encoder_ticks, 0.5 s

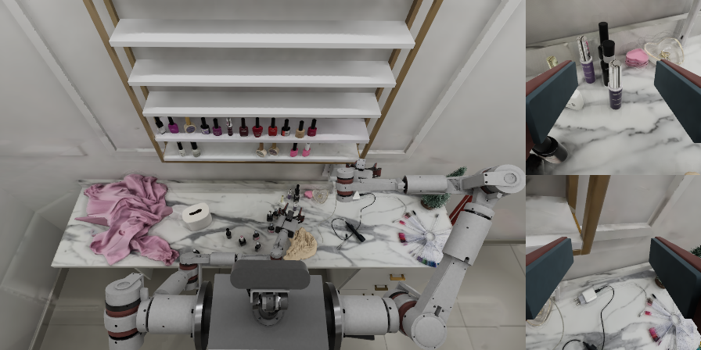R joints 31 64 -14 -116 61 107 94, 527 -379 466, 72 -49 -49, -39 -87 30, 59. L joints 48 100 0 -81 21 73 -80, 520 -137 120, 84 -31 -44, -35 -94 -1, 59. Camera -114 18 1359, 55 0 -83, 0 -100 1
2402,2771,1886,730,2744,3270,3119,59,2597,3185,2048,1131,2281,2878,1133,59

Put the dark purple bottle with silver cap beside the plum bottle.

2402,2771,1886,730,2744,3270,3119,60,2592,3188,2053,1198,2288,2822,1096,35
